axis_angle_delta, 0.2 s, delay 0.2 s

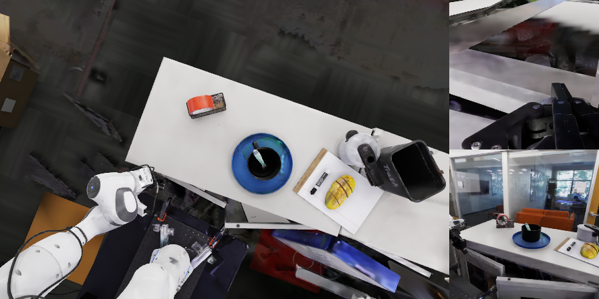R 292 186 -69, 17 -40 -90, -2 91 -41, 0. Camera 487 -8 1003, 4 2 -100, 44 -90 0

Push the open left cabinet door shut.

position: 2.7 0.5 -0.3; rotation: 0.24 -0.91 0.35 3.1; gripper: 0.0
